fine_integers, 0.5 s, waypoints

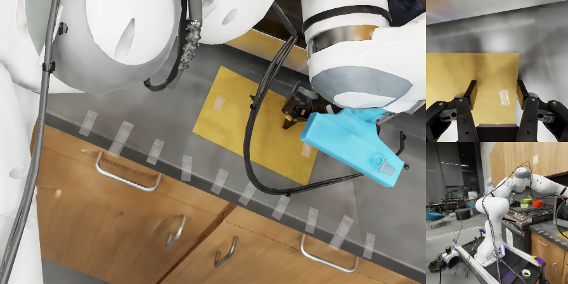R 401 -469 163, 13 4 -99, -48 -87 -10, 60. Camera 3 2 1008, 39 -33 -86, -13 -95 30
40113,-46946,16315,-29660,7660,-1779,6031

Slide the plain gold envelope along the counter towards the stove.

42199,-42341,14916,-29524,7573,-1694,6019
